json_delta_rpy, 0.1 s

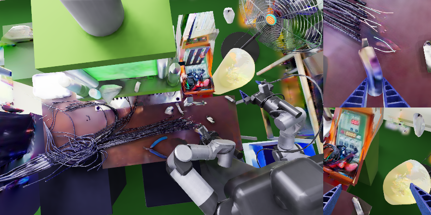R 435 -229 204, 79 10 -60, 13 -99 0, 103. L 276 92 60, 39 11 -91, 27 -96 0, 23. Camera 407 302 1316, 10 -4 -99, -39 -92 0

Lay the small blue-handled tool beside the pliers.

{"left": {"position": {"x": -2.2, "y": 13.1, "z": -0.4}, "rotation": {"roll": -0.5, "pitch": -0.2, "yaw": -0.2}, "grip": 0.00}}
